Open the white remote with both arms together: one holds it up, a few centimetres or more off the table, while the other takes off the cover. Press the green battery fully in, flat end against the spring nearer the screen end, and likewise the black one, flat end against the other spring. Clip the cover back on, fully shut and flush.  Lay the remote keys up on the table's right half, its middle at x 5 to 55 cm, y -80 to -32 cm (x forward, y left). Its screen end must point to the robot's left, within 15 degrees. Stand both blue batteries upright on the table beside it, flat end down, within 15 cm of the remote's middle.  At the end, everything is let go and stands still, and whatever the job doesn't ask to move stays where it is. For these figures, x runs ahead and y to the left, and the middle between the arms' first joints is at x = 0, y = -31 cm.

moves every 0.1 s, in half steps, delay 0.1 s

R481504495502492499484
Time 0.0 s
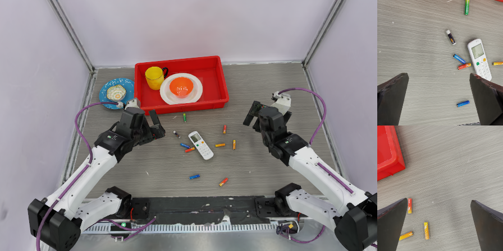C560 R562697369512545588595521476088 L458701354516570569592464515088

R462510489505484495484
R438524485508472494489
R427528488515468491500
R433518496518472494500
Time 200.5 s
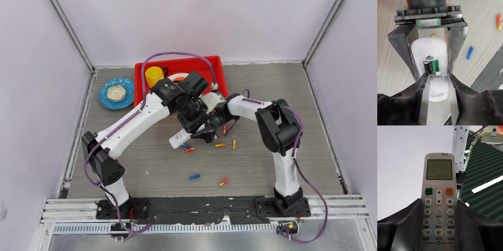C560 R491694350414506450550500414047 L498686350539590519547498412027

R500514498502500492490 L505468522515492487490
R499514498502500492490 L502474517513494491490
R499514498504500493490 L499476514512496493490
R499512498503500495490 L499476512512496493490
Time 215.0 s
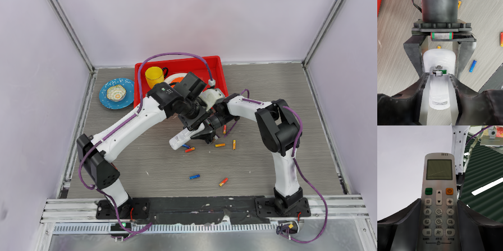C560 R491695349414509450551500414047 L500686354542587527553501415026

R500506500 L503518503492500515490
R500506500 L503516503493500513490
R498506500 L501514502495500511490
R498506500 L501514502498500508490
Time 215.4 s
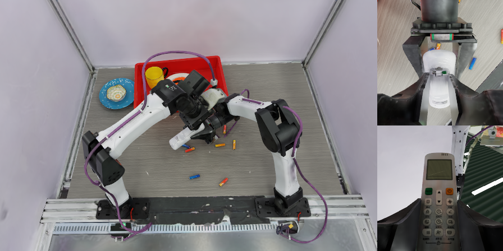C560 R491695349414509450551500414047 L500687354539589525553501415026

R500506500 L501514502498500508490
R500506500 L501514502498500508490
R500506500 L501512502498500508490
R500506498 L501510502
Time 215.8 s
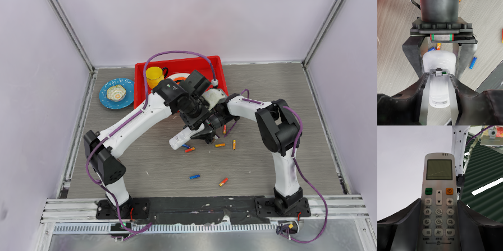C560 R491695349414509450551500414047 L500687354538589525553501415026

R500506500 L500510500
R500506498 L500508500
R500504498 L500506500
R500504498 L500506500
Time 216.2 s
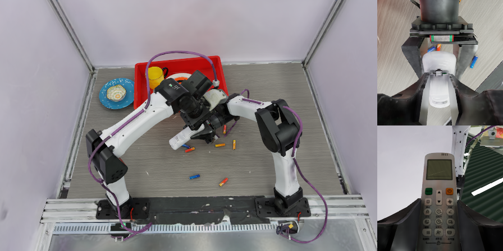C560 R491696349414509450551500414047 L500688354536590524553502415026

R500504500 L500506500
L500506500
L500506500
L500504500
L500504500
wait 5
L500502500498500500514
hold
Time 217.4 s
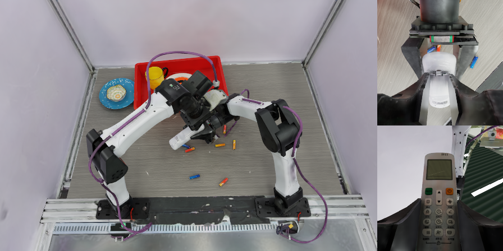C560 R491696349414509450551500414047 L500688354536590524553502415027

hold
L502498499499500498489
L505498497499500496489
L504498499499500496491
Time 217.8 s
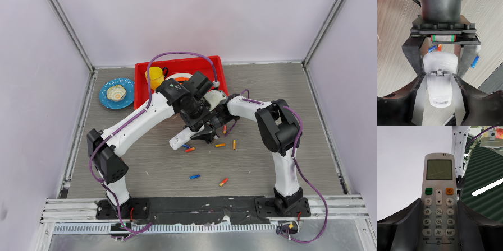C560 R491696349414509450551500414047 L500688354535591524553502415033

L504498501
L502496500
L502498500
L502496500500502498514
L502498500
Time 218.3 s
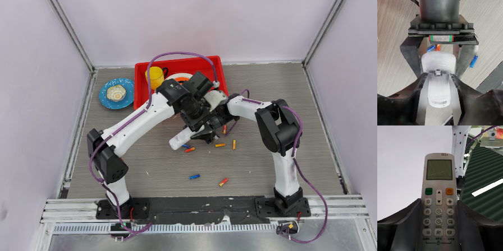C560 R491696349414510450551500414047 L500689354535591524553502415031

L504496501
L506492501501500496490
L506492501501500496490
L504492501503500497492
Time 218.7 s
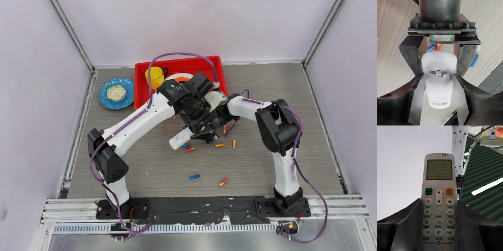C560 R491695349414509450551500414047 L500689354534591523553502415040

R500504500 L503492503503500497494
R500504500 L503492503503500497494
R500504500 L503492503503500497494
R500504500 L503492503503500497504
R500504500 L503492503
R500504498 L502484500
R500504500 L498478500
R500504500 L495472497
L489468495501502494500
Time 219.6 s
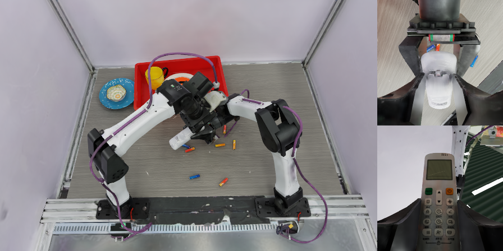C560 R491695349414508449551499414047 L500689353534591523553502415038

L485468492502502492500
L482468491502502492500
L478466488502502490500
L481472487502504492514
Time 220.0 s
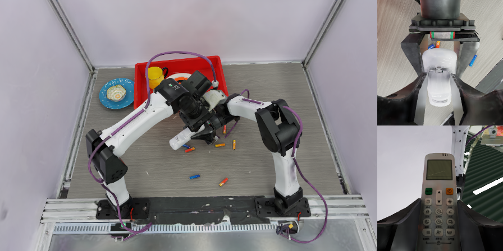C560 R491695349414509449551498414047 L499687353536590523553501415033

L484480488
R498504500 L490486491500504498496
R498504500 L491490494500502498487
R498504500 L491492494500502498490
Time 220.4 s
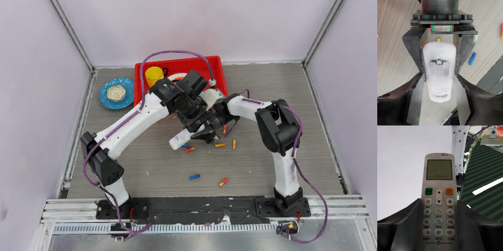C560 R491695349414509449551499414047 L498685353537590524553501415038

R500504500 L491492494
R500504500 L493490496
R500504500 L495490497
R500504498 L497494497
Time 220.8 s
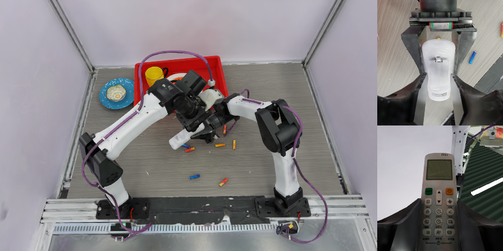C560 R491695349414509450551501414047 L497685352538589524552500415033

R500504498
hold
hold
hold
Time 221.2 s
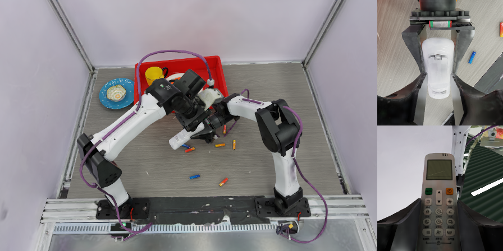C560 R491696349414509450551501414047 L497684352539589524552500415033

hold
hold
hold
hold
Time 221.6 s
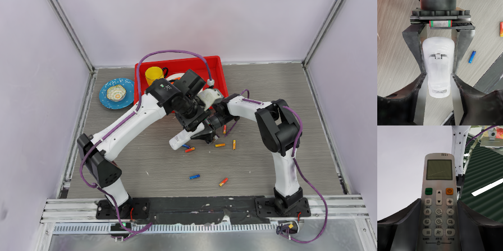C560 R491696349414509450551500414047 L497684352539589524552500415033

hold
L500502500500500498474
L502504500503500495474
L503510503504500493483
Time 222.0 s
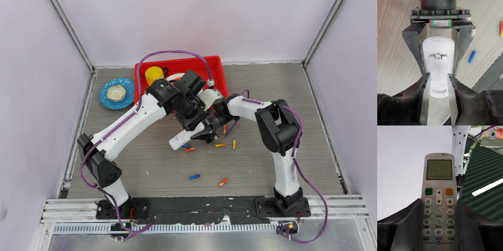C560 R491696349414509450551500414047 L496685351538589523552500415016

L510506509507500487500
L515502514510500486500
L517502514509500488500
L517498514509500490500
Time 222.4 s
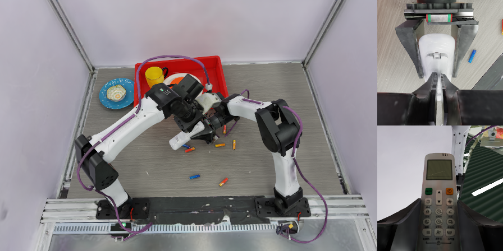C560 R491696349414509450551500414047 L496689350539589523552499415006

L517498514509500490500
L517502514509500490500
L515500514508500492500
R500494500 L515502514506500491500
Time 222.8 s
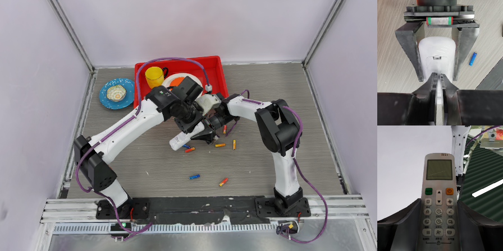C560 R491697349414510450551499414047 L496690351540588524552499415006

R500492502 L517508514506500493500
R500492502 L517508514506500493500
R500492502 L517506514506500493500
R500490502 L517504514505500495500
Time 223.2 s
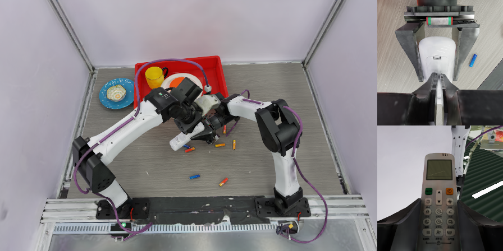C560 R491697349414511450550499414047 L496691351542587525552500415006

R500490500 L515504514503500495500
R500490500 L516504512503500495500
R500490500 L516504512503500495500
R500490500 L516504512
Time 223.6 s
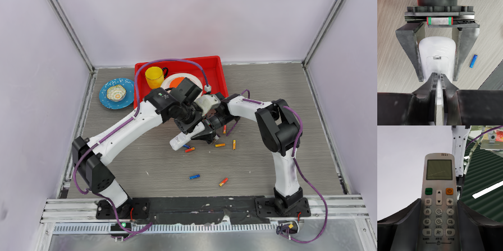C560 R491697350414511450550499413047 L496691351542587525552500415006

R498490500 L514504510
R499490498 L512504509
R499490498 L512504509
R499490498 L508494508
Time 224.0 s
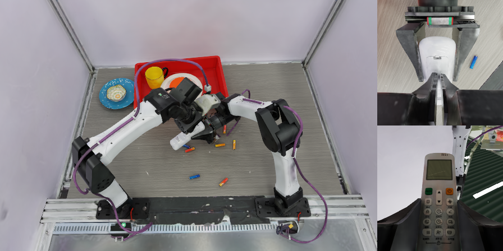C560 R491697350414511450550499413047 L496691351542587526552500415006

R498490500 L507484506
R498492500 L501470502
R498492500 L496456499
R498492500 L487440495502500499522
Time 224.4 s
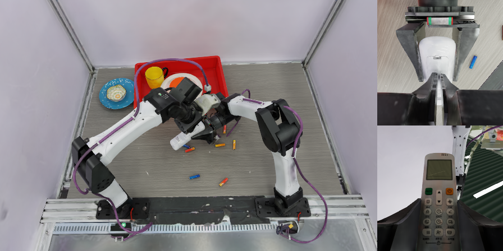C560 R491696350414511450550499413047 L496690351543587526552500415006

L480432491502500499522
R502510500 L478446488500500500515
R503514503501502494490 L481468487
R503514503501502494490 L484482488
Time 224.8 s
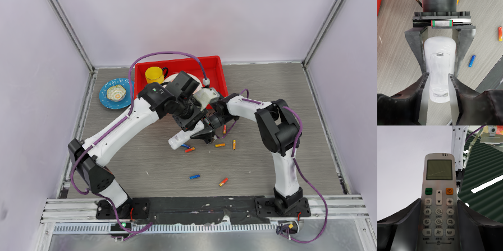C560 R491694349414507449551500414047 L496683352544585527552500415027

R503516503501502494490 L488482489
R501516502502502492490 L492482492
R500516500502502492490 L491480494
R502514500502502492490 L495480497
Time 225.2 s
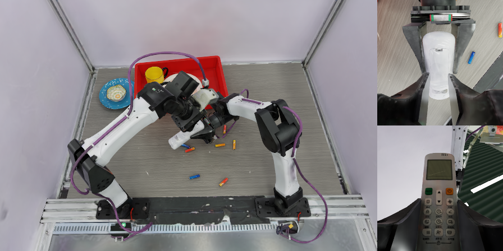C560 R491694349414507449551500414047 L495683351543586526552500415027

R500512500501500494490 L497484497
R500510502503500495490 L496490499
R500510502501500494490 L499496498
R499510504 L500498500
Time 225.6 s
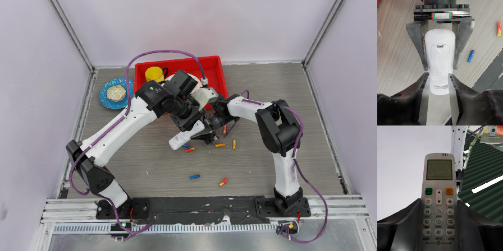C560 R491695348414507449551499414047 L494681350544586526552500415027

R499506504
R499504504
R499506504
R500506502
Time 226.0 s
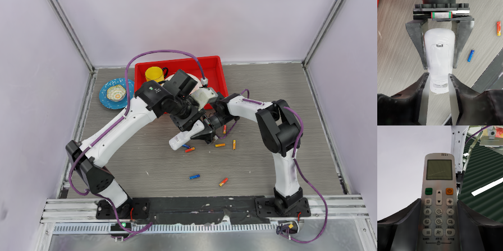C560 R491695349414509449551500414047 L494680350544586526552500415027

R500508502
R500508502
R500508502
R500506502
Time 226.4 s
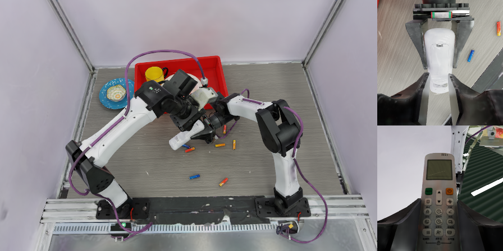C560 R491695349414509449551500414047 L494680350544586526552500415027

hold
hold
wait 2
R500498500539496524490 L493490480497504505500
R500498500577492546490 L484478457494506509500
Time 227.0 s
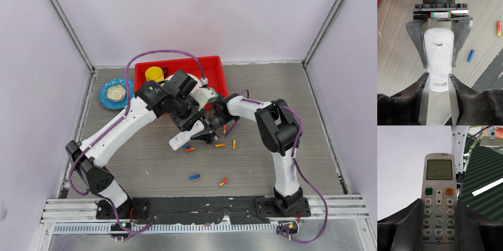C560 R491696349414509449551500414047 L494680350544586526552500415027

R500500500606488563490 L479488427489512520500
R500502498617486570490 L476508404482518531500
R503504495597488557490 L476520412482516533500
R504506491597488557490 L482542423481514536500
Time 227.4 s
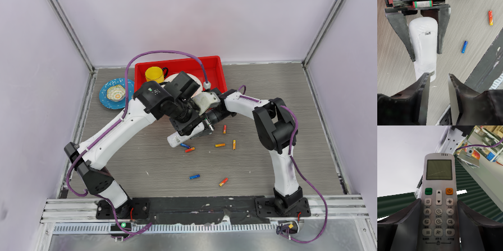C560 R490695350414509449547556432047 L493677339540590519544499410027

R505506489601488560490 L489560436482512541500
R502506492590490553490 L494564447483510537500
R501506494588490552490 L503584453482510539500
R499504494588490552490 L503596464484506539500
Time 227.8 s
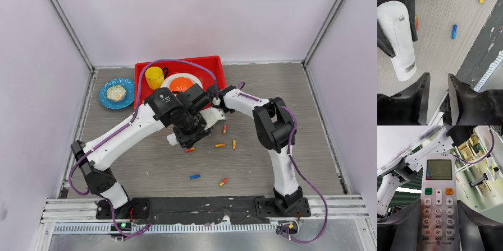C560 R491695349414509449533585459047 L494681332532594512537499407027

R499500496595488556490 L505608462486508542500
R497496497599488557490 L510614466488508540500
R497492497603488560490 L513616470491506535500
R498494493601488560490 L514612477495506530500
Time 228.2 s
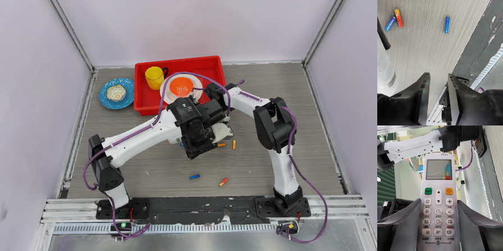C560 R491697350415509449512599498047 L497694327518598503531497405027

R499488494577490546490 L508584485497502522500
R499480494579490546490 L505584487497502522500
R499476494587490550490 L503590486499502520500
R498472493595488556490 L502608482498502524500
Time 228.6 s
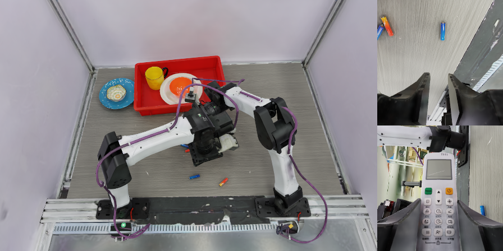C560 R491699350415510449491594532047 L500704325512599501528498404027

R512472501582494545490 L499620479496502524500
R526478511564500532490 L497622485497502522500
R539488516545506519490 L495620488499500520500
R534492510528508511490 L494588492500500516500
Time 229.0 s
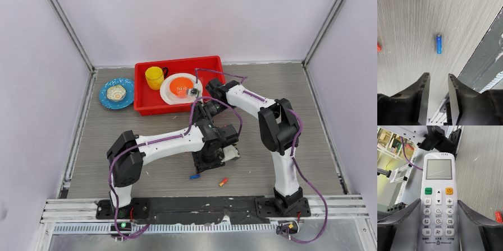C560 R493698352414510451473573563047 L502721323504600498526497403027

R545502517527510509490 L492558492501500513500
R554508524529512507490 L487532493502498511500
R565514537535516509490 L482522491502498511500
R555510528528514505490 L476522488501498515500
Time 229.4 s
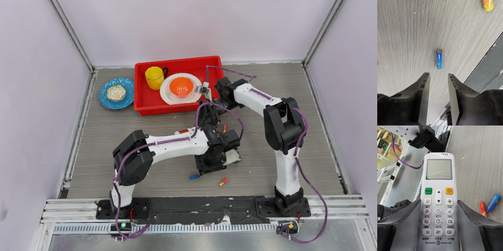C560 R499700357411512457475567570047 L504726323505600499526498403027

R558514524528512505490 L472522487499498514500
R556512524532510504490 L474518488499498514500
R563518528536512505490 L481514493500498510500
R552514521528510503490 L488508497498500508500
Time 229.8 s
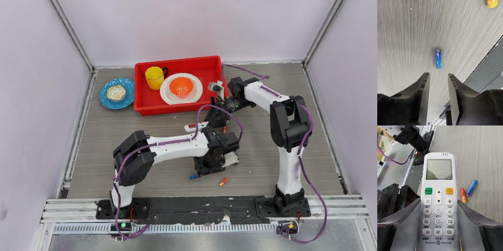C560 R508704363407514466480558579047 L502727322502600500526499404027

R556520524527510500490 L494506499
R554522524529508501490 L495502497
R563530530529510501490 L497498497
R550528523523508499490 L498496500
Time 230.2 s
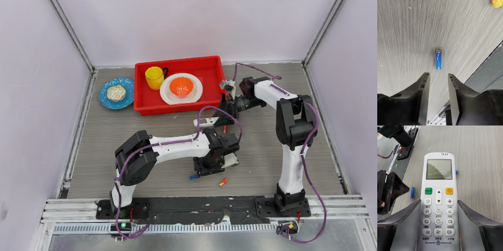C560 R517706370405517475485546588047 L501729322499600499527500404027

R553536525521508499490 L500496500
R553540525521508497490 L502496500
R560546531523508497490 L502496500
R550536524519506497490 L504496501
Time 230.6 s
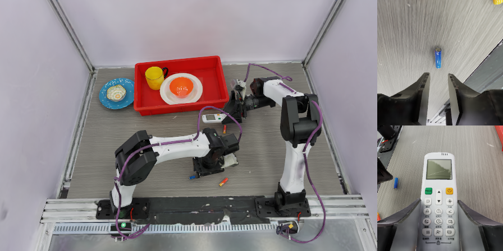C560 R527711376403519485492534594047 L501729322498600499527499404027

R553536527519508497490 L504496501
R552534531521506497490 L504496501
R560536539526508496490 L503496503
R548532530519506497490 L503496503
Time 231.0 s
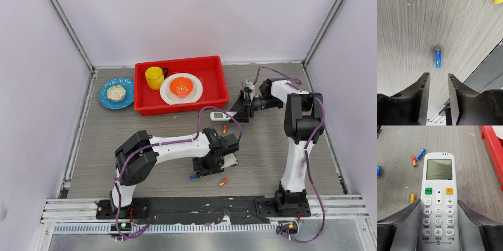C560 R536716383402521492498524597047 L500729322498600499527499404027

R553534529520506495490 L503498503
R550534531522504495490 L503498503
R558540539524506496490 L503496503
R547536526517504496490 L503498503
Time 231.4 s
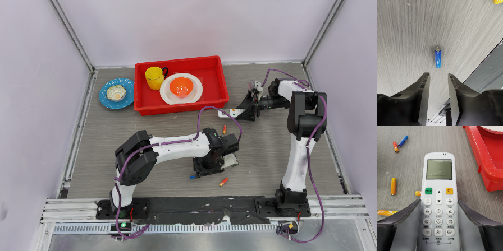C560 R544721388403522499502515599047 L501729322498600499527499404027

R546538522516504496490 L503498503
R536536519514502495490
R534536521514502495490
R531536518512502495490
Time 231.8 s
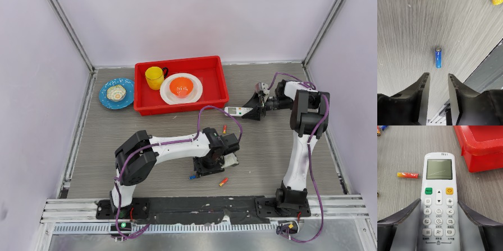C560 R551726393403523504506507600047 L501728322498600499526499404027

R529532515510502494490
R521522513509500496490
R510520509509498496490
R503522503505498497490
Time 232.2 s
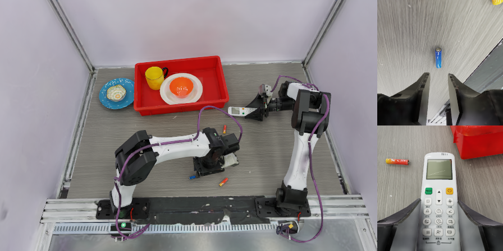C560 R556731396403524507508502600047 L501728322498600499526499403027

R499524496
R499526496
R499530494
R498530493
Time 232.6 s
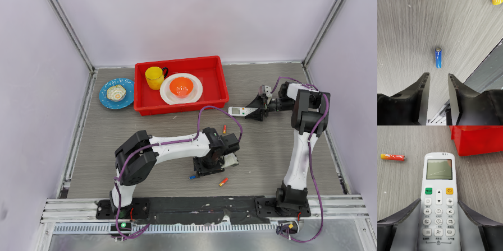C560 R556733397403524507508501600047 L501728322498600499526499403027

R498528491
R498522491
R498518489
R497516487
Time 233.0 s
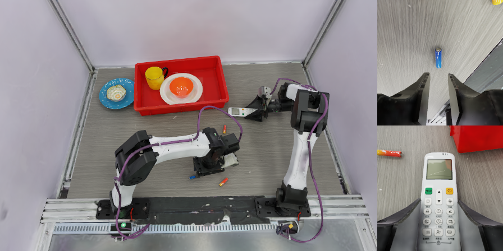C560 R556734397403525508508500600047 L501728322498600499526499403027

R497514487
R497514487496498499519
R497514487496498499519
R497512489496498499517
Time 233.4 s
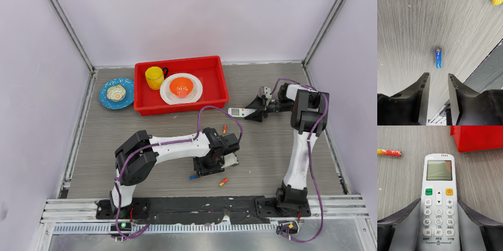C560 R556735397403525508508499600056 L501728322498600499526499403027

R498512489
R498510493
R499506496
R499506496
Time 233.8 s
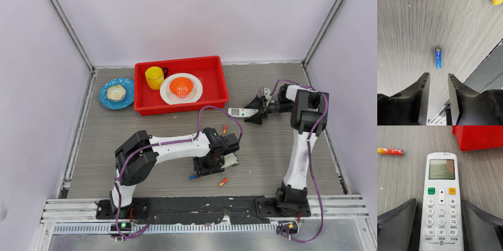C560 R556735396403525507507500600065 L501728322498600499526499403027

R499506496
R499506496
R499506496
R501506496
R501506496
R501506496
R500504498
R500504498
R500504498
R500504498
R500488498 L496510499497500512500
R500470498 L492520500494500525500
